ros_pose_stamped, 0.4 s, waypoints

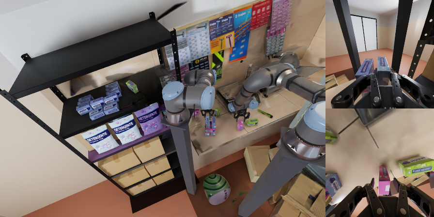R 539 -63 90, -25 -6 -97, 27 -96 0, 64. L 407 222 185, -93 -25 -26, -26 97 0, 37. Camera -548 -9 1428, 56 41 -72, 42 -89 -19
right_pose: {position: {x: 0.5389, y: -0.0627, z: 0.0904}, orientation: {x: 0.983, y: 0.133, z: -0.127, w: 0.015}}
right_gripper: {position: 0.0636}
left_pose: {position: {x: 0.4066, y: 0.2218, z: 0.1845}, orientation: {x: 0.101, y: -0.787, z: 0.080, w: 0.603}}
left_gripper: {position: 0.0374}

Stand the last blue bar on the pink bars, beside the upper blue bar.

right_pose: {position: {x: 0.5343, y: -0.0639, z: 0.0785}, orientation: {x: 0.983, y: 0.129, z: -0.131, w: 0.015}}
right_gripper: {position: 0.0237}
left_pose: {position: {x: 0.4064, y: 0.2217, z: 0.1786}, orientation: {x: 0.102, y: -0.786, z: 0.080, w: 0.604}}
left_gripper: {position: 0.0507}
